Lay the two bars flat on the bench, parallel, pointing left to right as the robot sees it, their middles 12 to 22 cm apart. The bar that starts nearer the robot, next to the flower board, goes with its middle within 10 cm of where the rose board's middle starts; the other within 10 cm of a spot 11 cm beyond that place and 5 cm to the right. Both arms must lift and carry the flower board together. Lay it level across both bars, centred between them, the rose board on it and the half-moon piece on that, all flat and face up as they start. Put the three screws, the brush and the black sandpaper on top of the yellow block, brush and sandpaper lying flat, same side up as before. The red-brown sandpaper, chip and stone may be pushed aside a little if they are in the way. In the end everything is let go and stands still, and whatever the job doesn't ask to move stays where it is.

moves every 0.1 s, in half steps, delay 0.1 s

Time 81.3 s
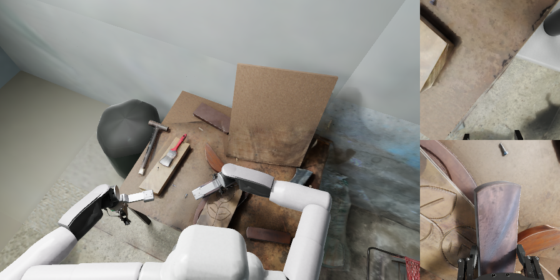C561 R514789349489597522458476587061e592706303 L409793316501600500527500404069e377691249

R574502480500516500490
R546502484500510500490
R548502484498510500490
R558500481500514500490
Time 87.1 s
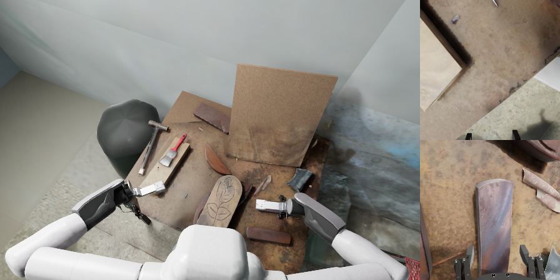C561 R589802325503597524513476596070e629700252 L422794321501600501545500411060e379690264

R499474496 L559508525500484502492
R502484498 L560508523500484502486
R502494500 L565508524500480502487
L562508522498482500491
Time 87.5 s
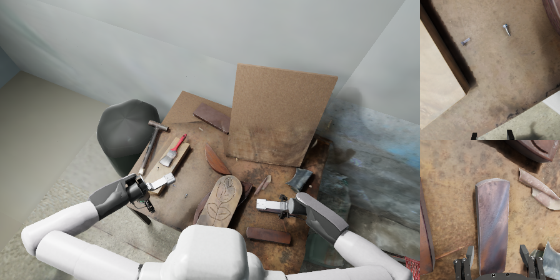C561 R589798325503597524513476596070e629699250 L435795326500600501559501419042e383693277

L562510522498482500485
L565510524500478500487
L564510522500482500492
L565508524500482500493e544498562
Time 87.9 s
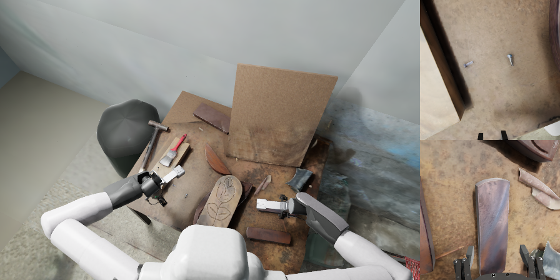C561 R589798325503597524513476596070e629699250 L447797331500600500571500429026e389698288

L569508527500480500494e551490567
L562506531502480502500
L557506525502482502500
L548506519500486502500
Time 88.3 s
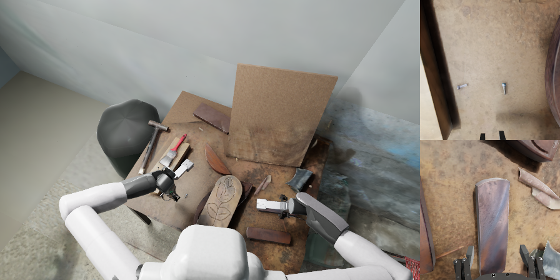C561 R589798325503597524514476596070e629699250 L460798336501600500581500442020e398699299

L541504516500488500500
L532504513500490500500
L526504510500494502500e526496522
L515502506e519494515
